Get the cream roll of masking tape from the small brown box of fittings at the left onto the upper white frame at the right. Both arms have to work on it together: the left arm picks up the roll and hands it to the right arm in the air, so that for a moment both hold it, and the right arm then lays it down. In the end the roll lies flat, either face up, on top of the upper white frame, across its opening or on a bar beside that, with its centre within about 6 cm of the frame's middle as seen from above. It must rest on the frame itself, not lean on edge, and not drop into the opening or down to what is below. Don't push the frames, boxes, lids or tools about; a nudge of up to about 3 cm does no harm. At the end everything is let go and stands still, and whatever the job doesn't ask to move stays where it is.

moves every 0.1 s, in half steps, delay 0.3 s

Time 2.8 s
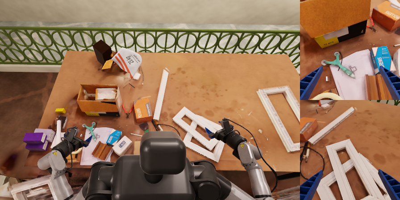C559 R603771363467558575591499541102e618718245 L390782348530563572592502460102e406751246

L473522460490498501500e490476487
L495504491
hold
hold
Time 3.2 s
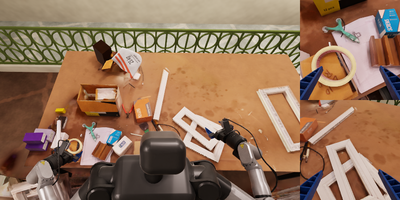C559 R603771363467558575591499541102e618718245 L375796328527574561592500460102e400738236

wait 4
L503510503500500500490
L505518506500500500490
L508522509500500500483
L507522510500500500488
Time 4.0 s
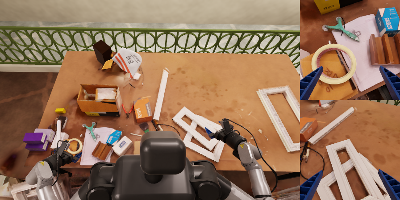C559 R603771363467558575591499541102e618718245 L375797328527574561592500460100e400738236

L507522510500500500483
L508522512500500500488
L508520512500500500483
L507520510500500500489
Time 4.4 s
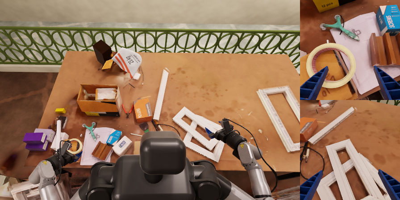C559 R603771363467558575591499541102e618718245 L377801329527575561592500460079e400739237

L507522510500500500483
L507522510500500500488
L508520512503500500483
L508520512503500500489
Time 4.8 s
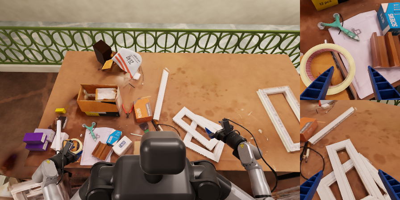C559 R603771363467558575591499541102e618718245 L378805331527575561592500460058e401742239

L507516507500500500489
L504510507500500500494
L501504504500500500462
L501502501500500500465
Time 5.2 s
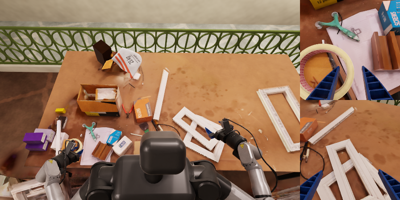C559 R603771363467558575591499541102e618718245 L379810332526574561592500460037e402744240

L501500501500500500480
L501500501500502500487
L501500501500502500487
L501500501500500500487
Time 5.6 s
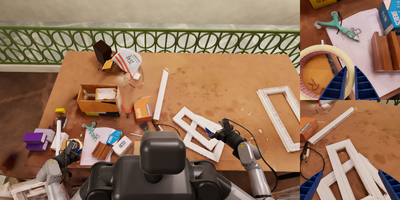C559 R603771363467558575591499541102e618718245 L379810333526574561592500460013e402744241

L501488501
L501476501
L497476500
L496474501
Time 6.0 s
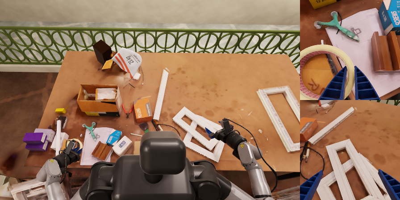C559 R603771363467558575591499541102e618718245 L380810333527574561592500460013e402744241

L497470500
L497472500
L497472500
L497470500
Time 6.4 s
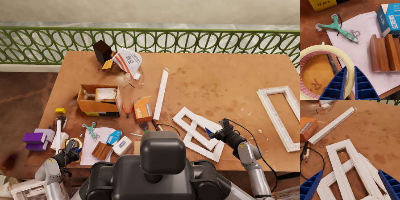C559 R603771363467558575591499541102e618718245 L380805333527574561592500460013e401742239

L497474500
L497486500
L500494500
L499496501
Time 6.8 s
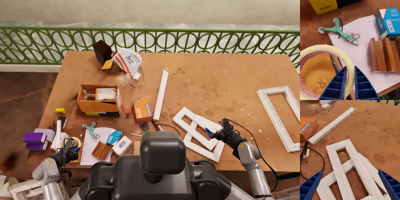C559 R603771363467558575591499541102e618718245 L380801333527574561592500460013e400741238

L497496500
L497496500
L497496500
hold
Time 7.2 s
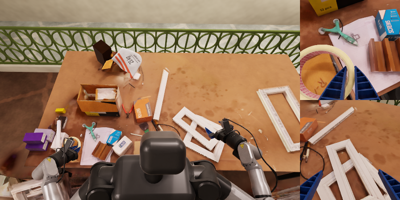C559 R603771363467558575591499541102e618718245 L380800333527574561592500460013e400740238

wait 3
L510500507500502497490e498502504
L537502531500508494490e495510518
L579502560503516489490e493520537
L619498586506524486490e493530554
L654490599506530483490e494534572
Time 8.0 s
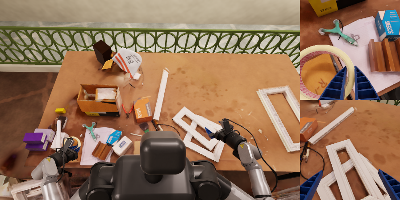C559 R603771363467558575591499541102e618718245 L382800335529574561591498459013e399741241

L681478604506538483490e493534589
L701464599508544485490e493530603
L715452586507548487490e497522613
L720444565506550492490e501514620
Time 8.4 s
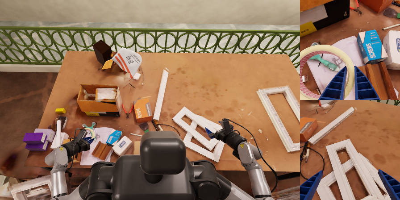C559 R603771363467558575591499541102e618718245 L406799350545569557583491445013e398746251

L715438542506552497490e503504623
L702438516506552503490e508492622
L681444494505550509490e511482616
L658452478507546513490e514474608
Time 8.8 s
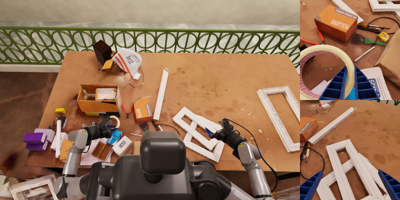C559 R603771363467558575591499541102e618718245 L448789366567563540560487421013e398749272

L631460467508542514490e517468597
L604472462508536517490e516464584
L578482463508530517490e515464571
L556488466507524516490e513468554
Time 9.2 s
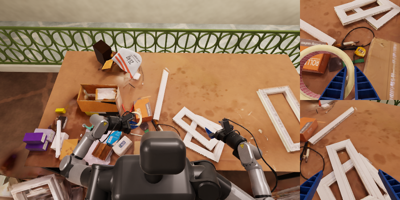C559 R603771363467558575591499541102e618718245 L482779364573566519532492406012e400746294

L538494476505516511490e510474540
L522496485504510507490e506484524
L509498495e504492510
hold
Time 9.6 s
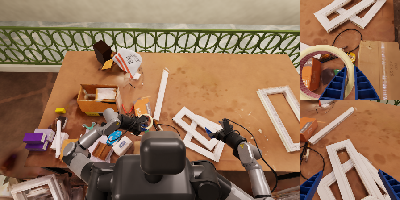C559 R603771363467558575591499541102e618718245 L497776357568573509514499401012e403740307

hold
hold
hold
R496502501e500504503
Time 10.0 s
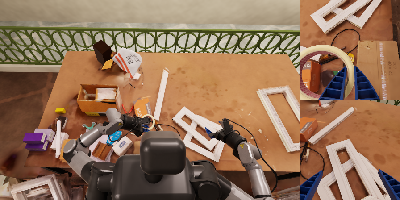C559 R603771363467558575591499541102e618719245 L498775356566574508511500401012e403738310

R483504508500498503500e500512508
R461508514500494508500e501524518
R441510522500490511500e499536531
R426512529498486513500e497546541
R406510537498482513500e496552554
R390508541498480513500e492554565
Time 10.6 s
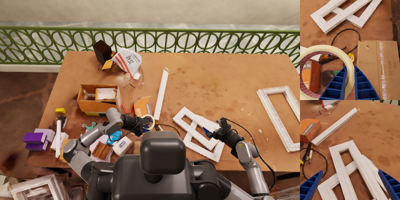C559 R598772365463557573590502544102e618722248 L498776356566574508511500401012e403738310

R374502541498476513500e491554575
R362496540498472513500e486552587
R352490538498468510500e482548597
R348486534498466504500e476540605
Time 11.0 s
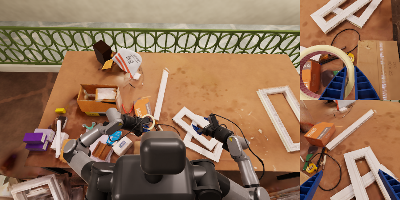C559 R576775372447554565582512556102e616733261 L498776356566574508511500401012e403738310

R348478528500464500500e471532609
R351474520500464497500e467520611
R358472513502466493500e464510608
R368472506503468489500e460500603
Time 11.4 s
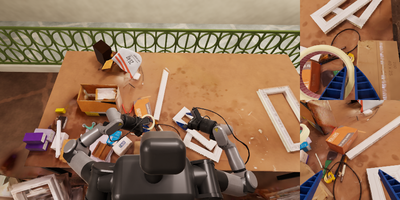C559 R546773378432554550566516573102e612740280 L498775356566574508511500401012e403738310

R383472501506470486500e459492596
R400474498508472485500e461484589
R415476497506476483500e462480580
R431480496506480483500e465478568
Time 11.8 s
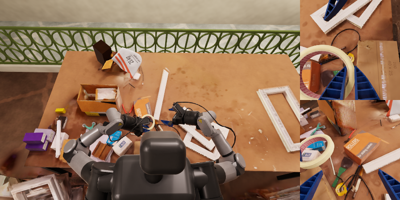C559 R520769379427559535550511586102e605741300 L498775356566574508511500401012e403738310

R445482497506484486500e470480553
R462488497505490490500e479484536
R477492499503494494500e488490519
R492498500e494496508
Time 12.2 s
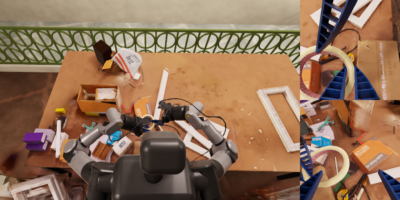C559 R508765379429565528539503592102e599738313 L498776356566574508511500401012e403738310

hold
hold
hold
hold
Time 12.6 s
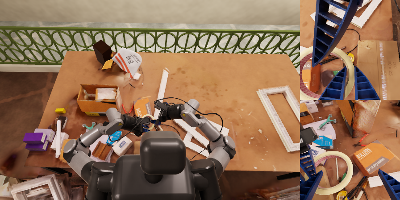C559 R504764379430567526535500594102e596736317 L498776356566574508511500401012e403738310

R496508501500500500488
R491516503500500500488
R493514501500500500493
R493514501500500500486
R491514503500500500487
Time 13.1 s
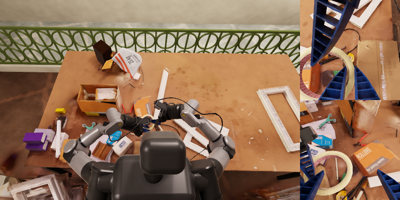C559 R503765379431567526535500594094e596737317 L498776356566574508511500401012e403738310

R491514503500500500493e501496501
R491514503500500500487e504496502
R494514503500500500487
R494512503500500500492
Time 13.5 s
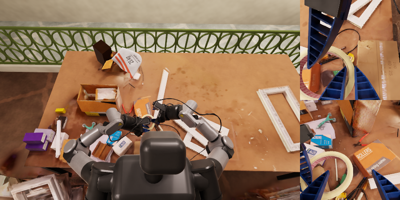C559 R501768379431567526535499594078e595738317 L498776356566574508511500401012e403738310

R496508501
R496508501499500501487
R494508503500500503488
R496510501500500500493
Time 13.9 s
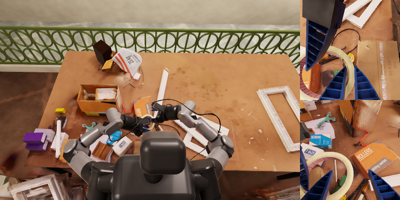C559 R500770380431567526535499594065e594738318 L498776356566574508511500401012e403738310

R494510500
R496508501
R496508501499502501487
R494508503500502503487
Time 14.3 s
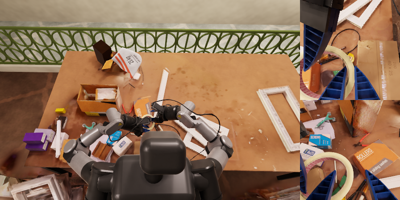C559 R499772380431567526535499594053e593739318 L498776356566574508511500401012e403738310

R494510500499500501493
R496510501
R496508501
R496504501
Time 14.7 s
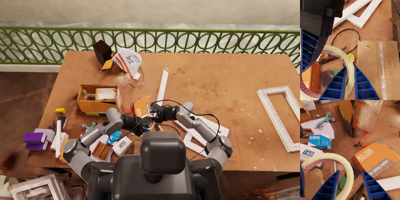C559 R498774381430567526535500594040e593739318 L498776356566574508511500401012e403738310

R496504501501500501494
R496506501501500501494
R497506500500500500462
R500504500500500500465
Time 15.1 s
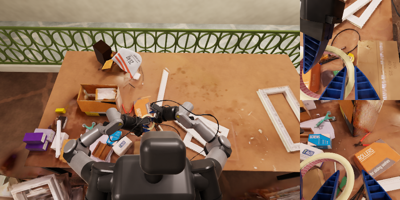C559 R498775381430567526535500594038e592740318 L498776356566574508511500401012e403738310

R500500500500500500480
R503500503500502500485
R503500503500502500485
R501500501501500499485
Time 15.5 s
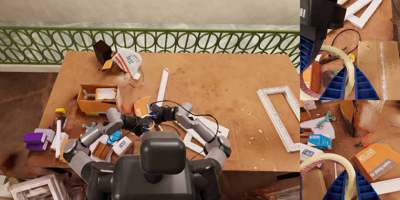C559 R497776380430567526534500594016e592740317 L498775356566574508511501401012e403738310

hold
hold
hold
hold
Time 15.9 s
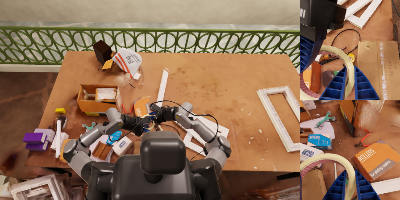C559 R497776380430567526535500594015e592740317 L498775356566574508511500401012e403738310

L499500499500500500526
L499498499500500500526
L496490501500500500534
L494482503500500500517
L493474504501498499518e484470507
L493468504501498499511e481466507
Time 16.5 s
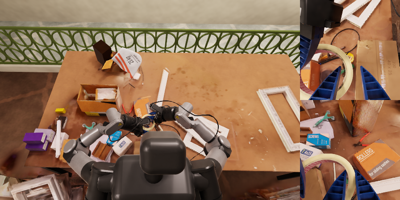C559 R498776381431567527535499594014e592740318 L498775355566575507511500401038e403737310

L491474503501500501506
L493474501503500500505
L491470503501500499505
L491470503
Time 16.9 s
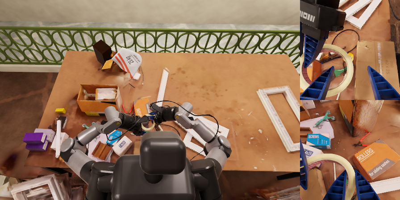C559 R497776381431567527535499594014e592740318 L497771355566575507511499401060e401733311

L497480506e491478505
L500492506e493484504
hold
hold
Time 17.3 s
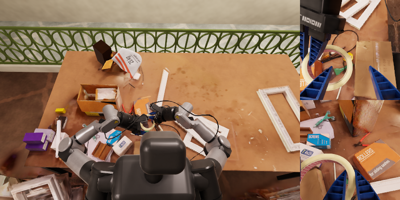C559 R497776381431567526535499594014e592740318 L495766355566574507511499401065e399730311

hold
hold
hold
hold
R515508510497506503490e504504493
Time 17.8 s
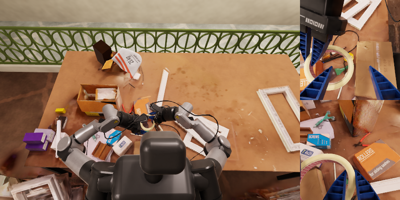C559 R497776381431567526535499594014e592740317 L495766355566574507511499401065e399729312

R554530537494516508490e518512472
R618564567493534513490e536522444
R693600585491552514490e551524419
R761628576491564511490e555522401
R683590539494544503490e533512436
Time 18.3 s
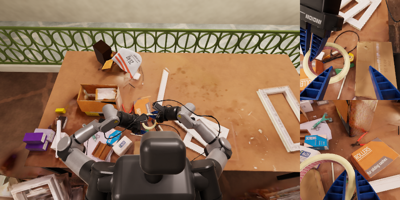C559 R507780388430563532544504590014e595742312 L495766355567574507511500401065e399729312

R710596516494546497490e533506433
R777604500500558492490e538502418
R725592488495546489490e530498436
R698572462496540487490e524494444
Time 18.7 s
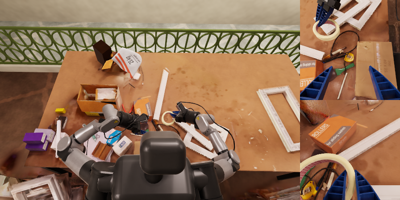C559 R543798398439561551569509572014e602745299 L495766355566574507511500401065e399729312

R708558455500540486490e521492444
R693562442496536484490e520492451
R580524471497516494490e508496479
R519504493
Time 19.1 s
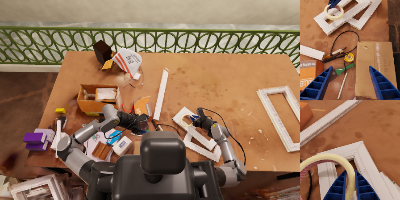C559 R595816394467566568590502543014e608745287 L495766355566574507511500401065e399729312

R506498500
R504498502
R504498502
R504498499
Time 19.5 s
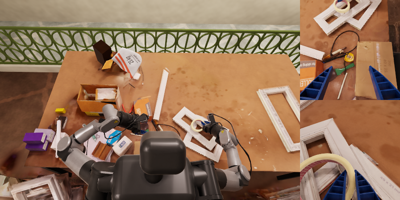C559 R604819390473567569593501536014e609744282 L495766355566574507511500401065e399729312

R503500500
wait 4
R500508500
R500514500
R499520499
R497520500
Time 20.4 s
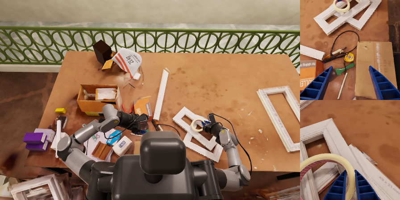C559 R605819390473567569593500536014e609745282 L495766355566574507511500401065e399729312

R497520500
R497518500
R499512501
R499508501
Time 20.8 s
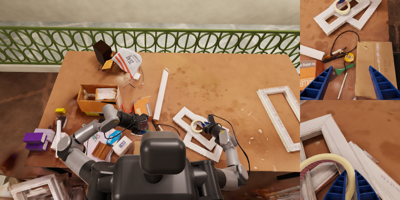C559 R605823390473567569593500537014e608746283 L495766355566574507511500401065e399729312

R499502501500500500525
R499500501500500500525
R500490497500500500533
R502482496500500500517
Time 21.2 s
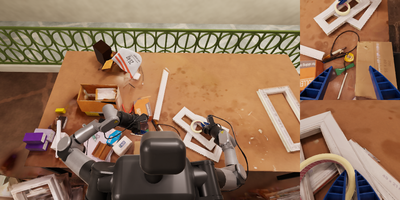C559 R605825390473567569593500536018e607747284 L495766355566574507511500401065e399729312

R503476492501500499518
R505474490501500499511
R505474490500500500506
R505474490500500500505
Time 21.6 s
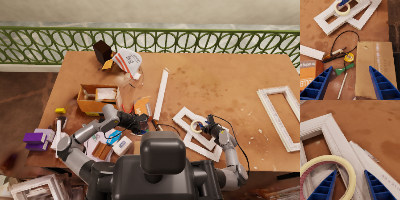C559 R605822389473567569593500536056e608745282 L495766355566574507511500401065e399729312

R503472489500498500505
R505472487
R504482493
R502496496
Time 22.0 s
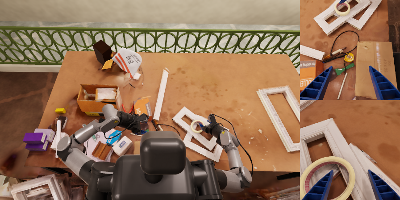C559 R605817388473567569593500536064e611743279 L495766355566574507511500401065e399729312

hold
hold
hold
hold
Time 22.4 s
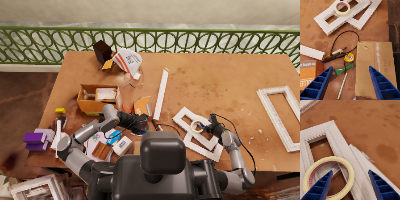C559 R606814387473567569593500537066e612741278 L495766355566574507511500401065e399729312

hold
hold
hold
hold
